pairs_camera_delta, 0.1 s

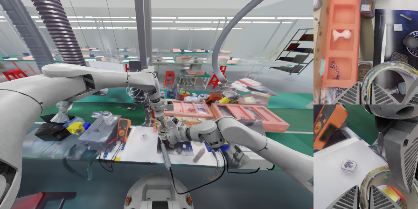R 27 202 608, -54 28 80, 66 -45 60, 16. L 58 158 663, 25 77 58, -2 61 -80, 15. Base. Camera 655, 1 -80 -60

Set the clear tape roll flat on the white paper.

R: position x=+0 y=+1 z=+0 rotation rx=-0.2 ry=-0.2 rz=-0.2 grip=+18 | L: position x=+0 y=+1 z=+0 rotation rx=-0.1 ry=+0.0 rz=+0.1 grip=-15 | base forward=+0 left=+0 turn_left=+0.0
